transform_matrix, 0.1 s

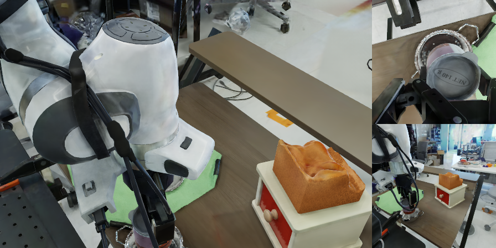R 445 -79 82, 0 1 -100, 22 98 1, 66. Camera 271 -428 614, 43 63 -64, 83 -56 0
matrix: -0.976 0.218 -0.001 0.445 0.218 0.976 0.012 -0.079 0.003 0.012 -1.000 0.082; gripper: 0.066

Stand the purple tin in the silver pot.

matrix: -0.978 0.208 -0.004 0.445 0.208 0.978 0.002 -0.082 0.005 0.001 -1.000 0.057; gripper: 0.025
